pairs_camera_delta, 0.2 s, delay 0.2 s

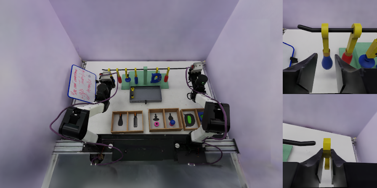R 360 -174 961, -1 -85 52, 97 -13 -20, 12. L -226 -119 963, -1 -86 51, 100 -1 0, 36. Camera 950, -1 -52 -86

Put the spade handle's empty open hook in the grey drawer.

R: position x=+5 y=-2 z=-11 rotation rx=+0.3 ry=-0.2 rz=-0.4 grip=-12 | L: rotation rx=+0.0 ry=+0.0 rz=-0.1 grip=-1
